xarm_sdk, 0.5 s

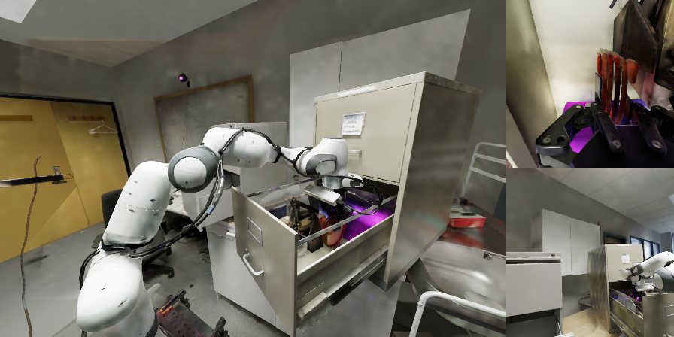R 582 -446 255, 11 -7 -99, 53 85 0, 32. Camera -86 -495 639, 81 54 -24, 54 -84 -5
arm.set_servo_cartesian([581.8, -445.7, 254.6, -180.0, 7.7, 148.0])
arm.set_gripper_position(325)

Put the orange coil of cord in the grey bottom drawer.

arm.set_servo_cartesian([557.0, -423.1, 390.6, -180.3, 12.6, 155.8])
arm.set_gripper_position(3)
